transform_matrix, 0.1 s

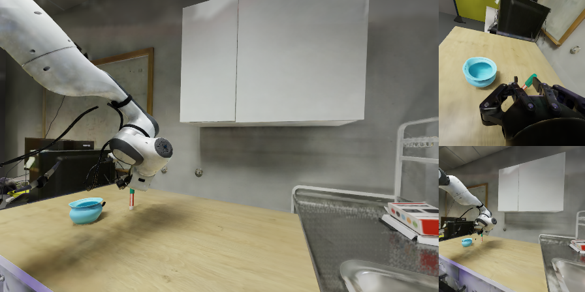R 530 85 133, 30 81 -51, 95 -19 26, 43. Camera 26 -526 325, 94 34 -1, 34 -94 3
matrix: -0.109 0.948 0.300 0.530 0.562 -0.190 0.805 0.085 0.820 0.256 -0.512 0.133; gripper: 0.043

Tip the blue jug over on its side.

matrix: -0.306 0.938 0.161 0.519 0.578 0.049 0.814 0.088 0.756 0.343 -0.557 0.137; gripper: 0.042
